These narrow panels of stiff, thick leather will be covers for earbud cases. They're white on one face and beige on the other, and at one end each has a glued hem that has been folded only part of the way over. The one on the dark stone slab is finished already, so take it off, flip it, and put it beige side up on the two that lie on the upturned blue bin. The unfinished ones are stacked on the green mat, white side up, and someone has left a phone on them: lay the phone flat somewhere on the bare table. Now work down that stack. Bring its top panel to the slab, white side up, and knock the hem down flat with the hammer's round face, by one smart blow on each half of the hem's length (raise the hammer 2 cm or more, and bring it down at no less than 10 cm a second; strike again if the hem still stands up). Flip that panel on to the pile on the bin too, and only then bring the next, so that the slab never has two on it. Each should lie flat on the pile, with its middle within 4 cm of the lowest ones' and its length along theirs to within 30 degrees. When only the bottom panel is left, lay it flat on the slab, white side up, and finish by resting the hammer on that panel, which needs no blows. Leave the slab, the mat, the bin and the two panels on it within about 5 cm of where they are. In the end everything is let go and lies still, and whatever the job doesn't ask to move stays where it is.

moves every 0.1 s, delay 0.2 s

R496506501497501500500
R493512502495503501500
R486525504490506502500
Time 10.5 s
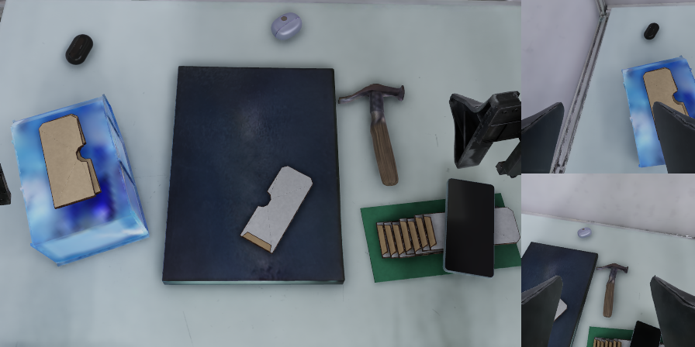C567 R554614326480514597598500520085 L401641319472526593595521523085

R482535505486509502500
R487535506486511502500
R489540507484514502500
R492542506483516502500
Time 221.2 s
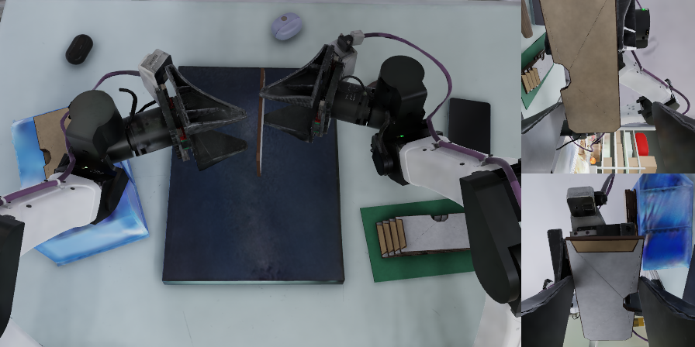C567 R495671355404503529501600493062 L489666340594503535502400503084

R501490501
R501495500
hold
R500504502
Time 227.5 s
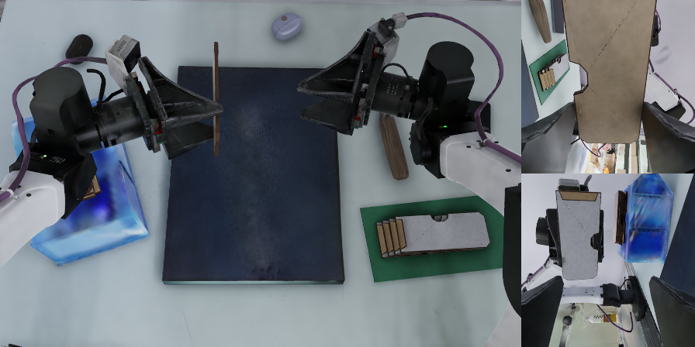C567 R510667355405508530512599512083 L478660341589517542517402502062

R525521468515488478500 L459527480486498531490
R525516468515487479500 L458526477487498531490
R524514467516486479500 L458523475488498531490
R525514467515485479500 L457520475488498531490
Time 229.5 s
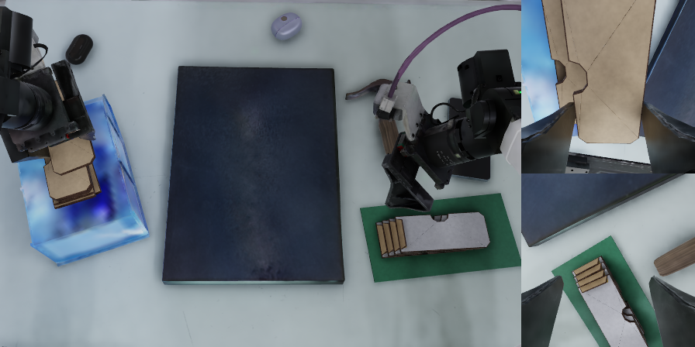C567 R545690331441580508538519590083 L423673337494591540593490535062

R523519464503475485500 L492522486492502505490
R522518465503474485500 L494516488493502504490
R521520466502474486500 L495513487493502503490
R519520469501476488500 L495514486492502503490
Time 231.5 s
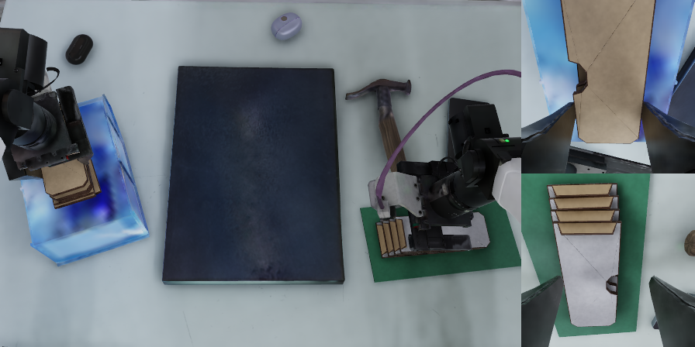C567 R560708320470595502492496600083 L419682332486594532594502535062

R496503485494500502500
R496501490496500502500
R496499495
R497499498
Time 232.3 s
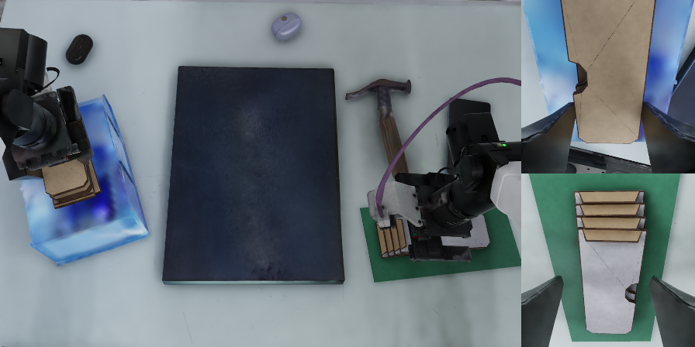C567 R559709315468595495492502600083 L420682332486594532594502535062

hold
R501504503 L500500501500500500524
R502509505500502500500 L500500500500500500523
R502513505 L500500500500500500520
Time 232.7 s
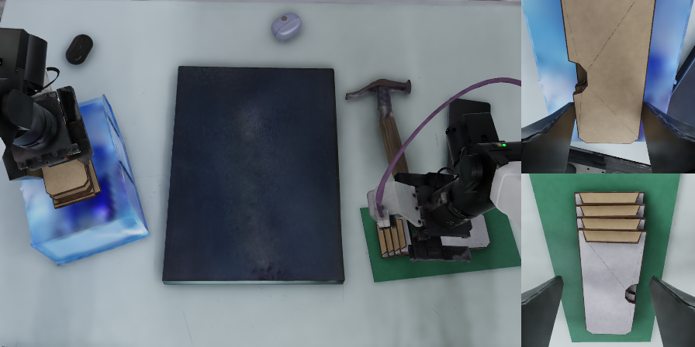C567 R559709315468595495491502600083 L420682332487594532594502535063

R501516505
R502513504 L500495500
R502509505 L500490501
R501505506 L508482504501502498500
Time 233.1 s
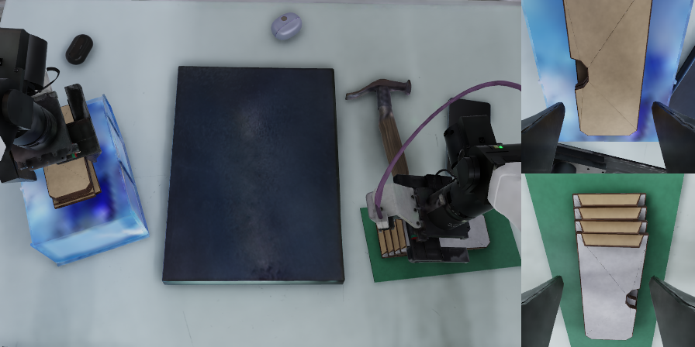C567 R559712315468595495491503600083 L420682332487594532594502535084

R502504505 L516474508502503496500
R502504504 L529474515504505492500
R502504503 L540479517504506489500
R502504503 L543487515503506487500
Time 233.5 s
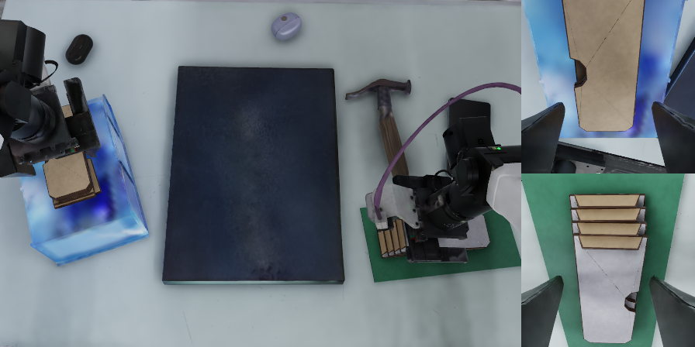C567 R559712316468595496491502600083 L421678334488594533594500534084

R501502502 L545490516502506486500
L546489518504506485500
L549487522505506484500
L551488524507506483500
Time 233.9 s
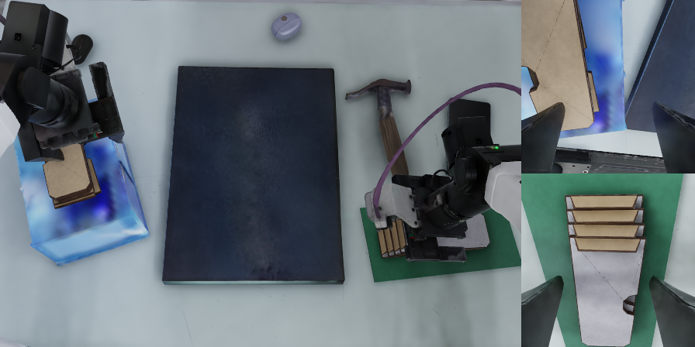C567 R559713316468595495492502600083 L432676339500594534596490527084

L552488527508506483500
L552488528508506482500
L553489529509507482500
L553491530509507482500
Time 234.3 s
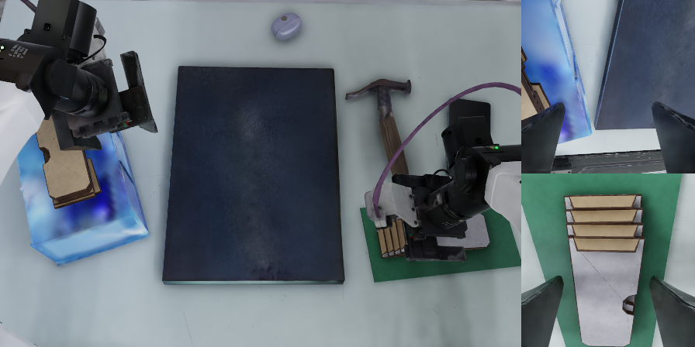C567 R559713316468595496492502600083 L445677343514592535595477521084

L553492529509507482500
L541489524508505485500
L538488523508504486500
L534486521508504487500
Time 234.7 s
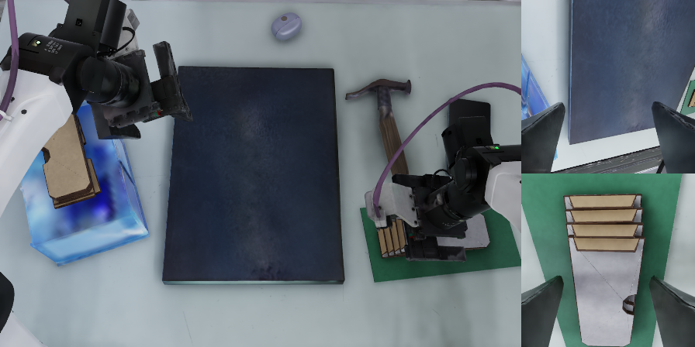C567 R559713316468595496492502600083 L458679349529589536592464514084

L535486521508504487500
L534488519508504488500
L530487517507504489500
L524485515507503491500
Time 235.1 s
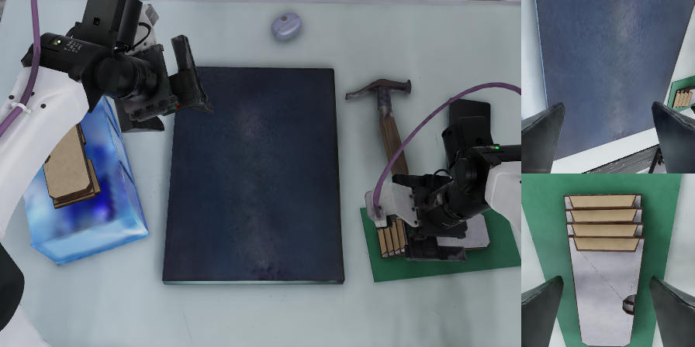C567 R559713316468595496492502600083 L465681353538585538589456510084

L521486513506503492500
L520486513506503493500
L520486512506503493500
L520486512506503493500
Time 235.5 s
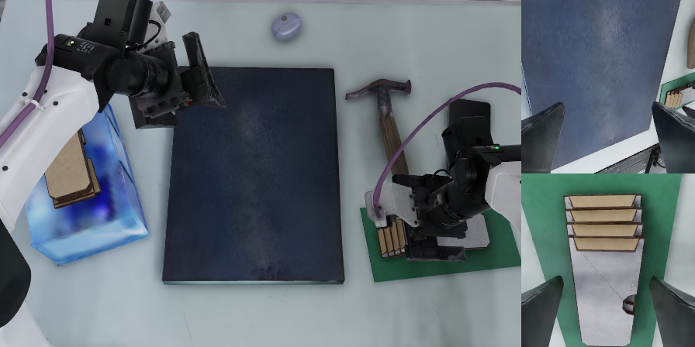C567 R559713316468595496492502600083 L470682355543582538587451508084

L520486511506503493500
L518485511505502493500
L515485509505502494500
L513484508505502495500
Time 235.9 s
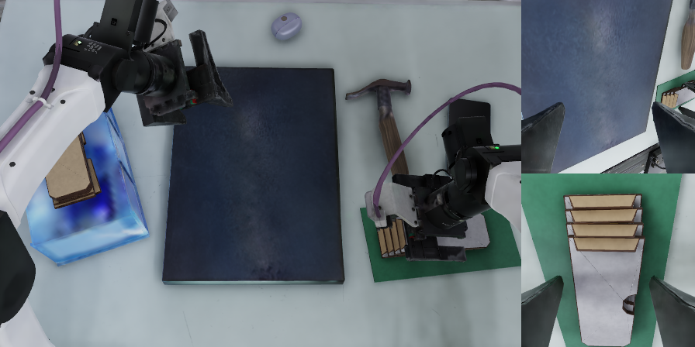C567 R559713316468595496492502600083 L472682356545580539586449506084

L512484507505501495500
L511484507505501496500
L511485507505501496500
L509486506504502496500
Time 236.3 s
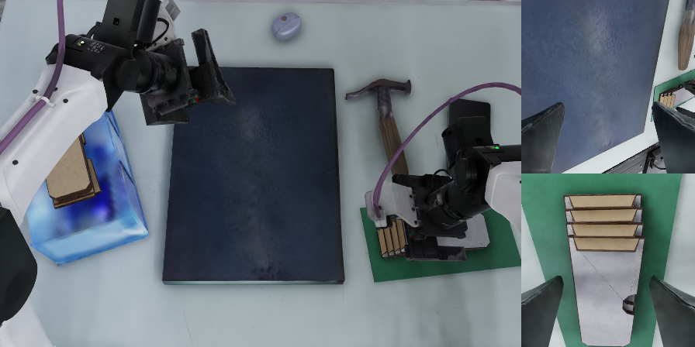C567 R559713316468595496492502600083 L474682357547579539585447506084

L506490504503501497500
L502496502
hold
hold
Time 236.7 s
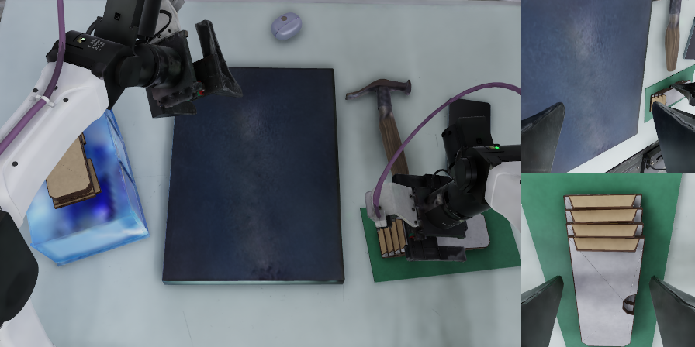C567 R559713316468595496492502600083 L476678359550576541583444502084

L499501499
L499501499
L499501499
L499501499
L499501499
L499501499
L499501499
L499501499
R500500500500500500466 L499501499
R500499500500500500466 L499501499
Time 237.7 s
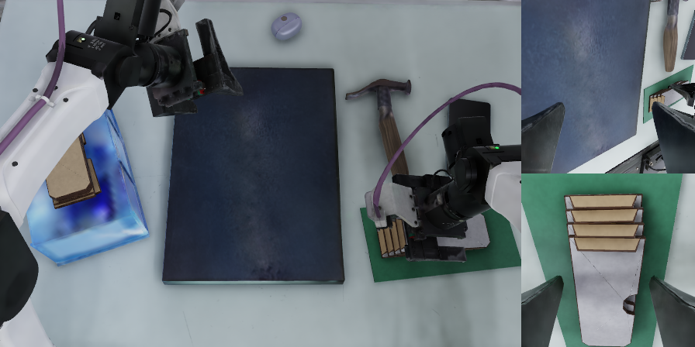C567 R559713316468595495492502600083 L476678359550576542583444502084

R500499500500500500476
R500499500500500500489
R500499501500500500489
R500500501500500500489
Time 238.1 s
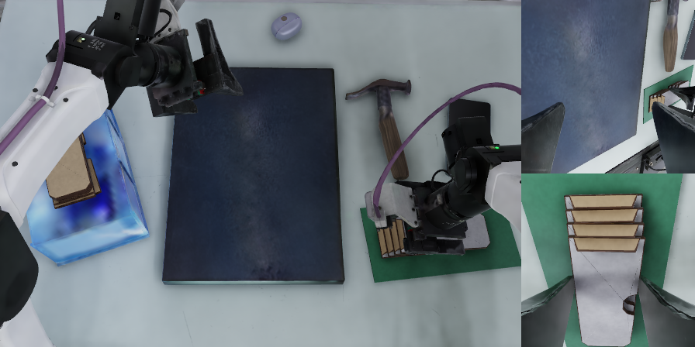C567 R559713316468595495492502600062 L476678359550576542583444502084

R500494501 L499501499
R500489501
R499478502501501500490
R498468504501502500490
R492465510502508500490
R486467514501513500490
R479478518500519500490
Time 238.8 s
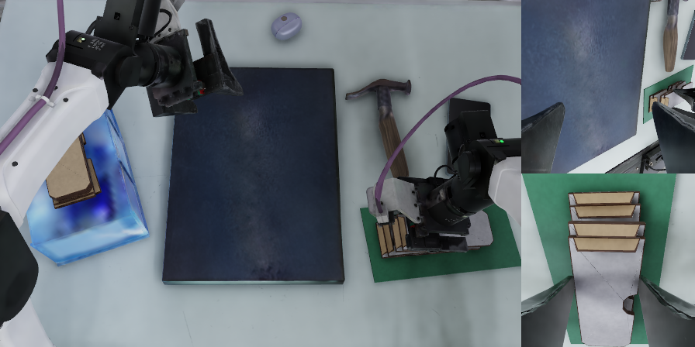C567 R559709317468595495494503600062 L476678359550576542583444502084

R472485522500523500490
R470491525499526499490
R471495530500529499490
R472496534500531498490
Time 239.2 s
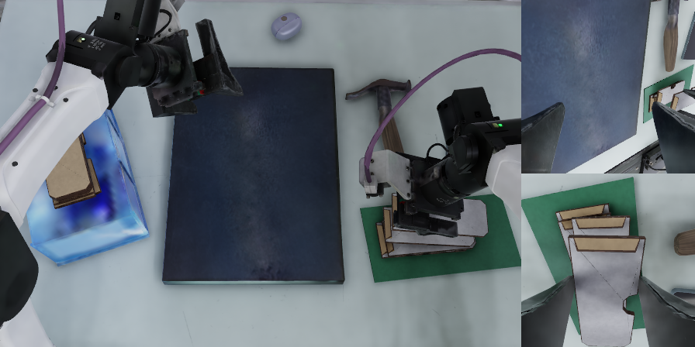C567 R553701322467594501509502600062 L476678359550576541583444502084

R472495536502532498490
R472494538503532498490
R471494538503532499490
R471495538503532499490
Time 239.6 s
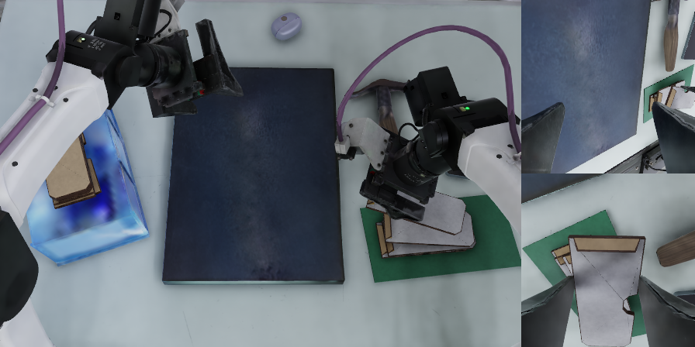C567 R545699329469595506534505594062 L476678359550576541583444502084

R471496538503532499490
R472498538504531498490
R472499537504531498490
R472501537504531498490
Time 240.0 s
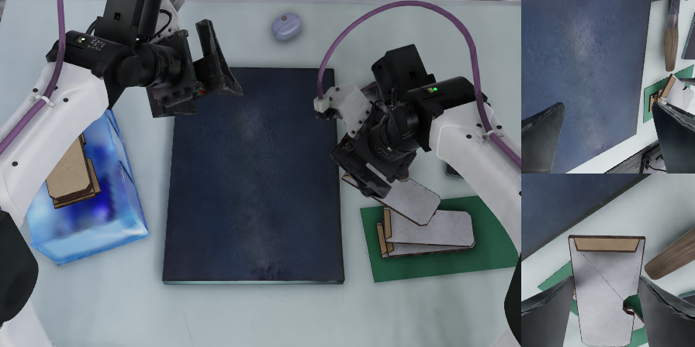C567 R537698337473595513559505581062 L476678359550576541583444502084

R472502536505532499490
R472503536505532499490
R473503535505532499490
R472502537505531498490
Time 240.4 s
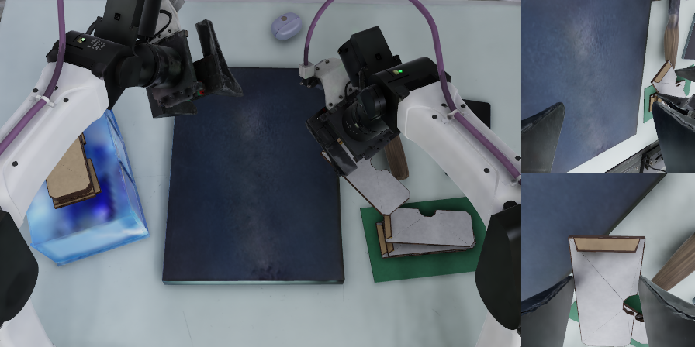C567 R529698346479596519578505562062 L476678359550576541583444502084

R473502535504531498490
R474503532504531498490
R475504529503532497490
R477506526503530497490
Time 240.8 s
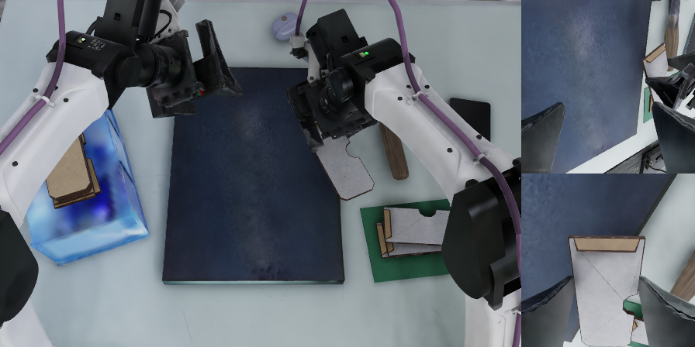C567 R520699356485596525592504539062 L476678359550576541583444502084

R478507526503529497490
R485513519502524497490
R490516514502519496490
R497514508502512496490
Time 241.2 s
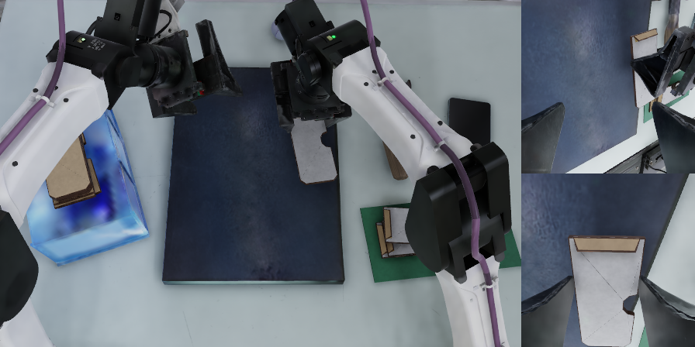C567 R513701363492596528599504514062 L476678359550576541583444502084

R498513507503508496490
R498511508505504497490
R497512508505503497490
R497512508505502497490
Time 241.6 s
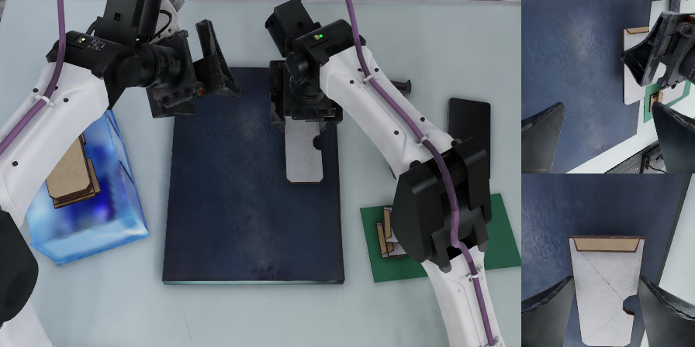C567 R512705364497596526600502503062 L476679359550576541583444502084

R497512508505501498490
R497513509506501498490
R497515508505501497490
R496511509506501498490
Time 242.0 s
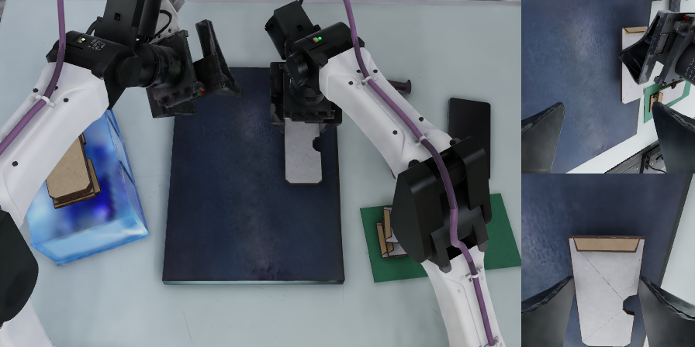C567 R512707364498596526600502501062 L476679359550576541583444502084

R496508510506501498490
R496509510506501498490
R497508508506501498490
R497507508505501498490
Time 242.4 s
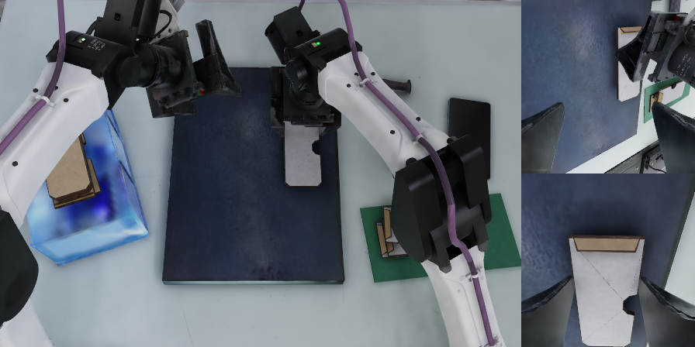C567 R512709364498596526600502501062 L476679359550576541583444502084

R497506508505501497490
R496502509506501498490
R496502509506501498490
R496502508505500498490
